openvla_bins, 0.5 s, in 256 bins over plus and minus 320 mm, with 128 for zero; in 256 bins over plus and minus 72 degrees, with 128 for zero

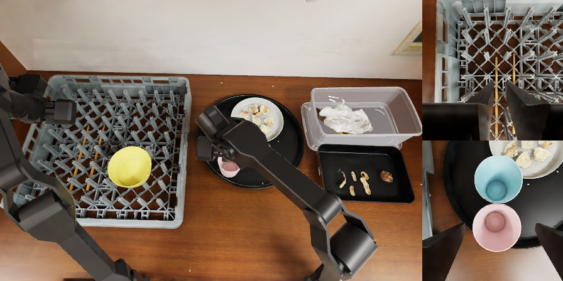R 61 38 732, 7 11 99, 99 11 -8, 85. L -434 -67 712, 0 7 100, 100 3 -1, 13. Camera 805, -1 -44 -90

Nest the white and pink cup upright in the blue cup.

128 136 141 128 128 127 255 128 128 128 128 128 128 40
